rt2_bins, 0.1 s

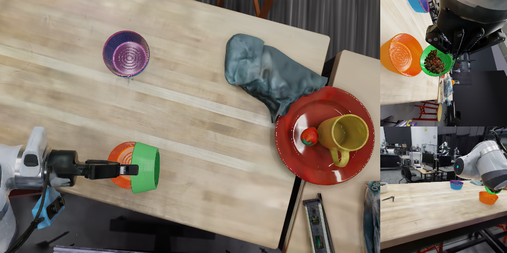R 390 -15 170, 0 -98 -21, -2 -21 98, 2. Camera 455 -133 823, 5 0 -100, 5 -100 0

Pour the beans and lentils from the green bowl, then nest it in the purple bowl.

0 128 133 126 117 128 128 255
